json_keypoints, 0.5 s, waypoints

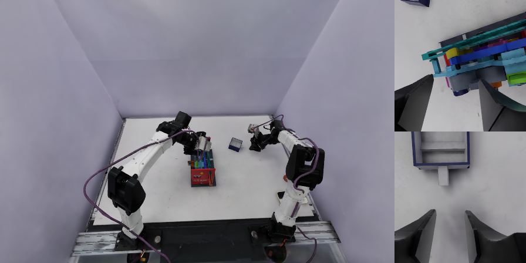R 460 -317 58, 37 59 -72, 86 -51 2, 37. L 362 15 211, 2 -71 -70, -89 31 -33, 59. Camera -55 41 878, 62 -2 -79, -4 -100 0
{"right": {"points": [415.8, -388.1, 144.7, 435.1, -302.7, 57.8, 484.2, -332.1, 58.6]}, "left": {"points": [359.2, 100.3, 295.4, 326.4, 27.3, 197.5, 397.2, 3.0, 224.2]}}

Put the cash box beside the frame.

{"right": {"points": [414.8, -378.7, 148.0, 429.1, -290.1, 63.6, 478.5, -316.6, 62.8]}, "left": {"points": [359.1, 100.3, 295.4, 326.0, 27.4, 197.5, 397.4, 3.0, 224.3]}}
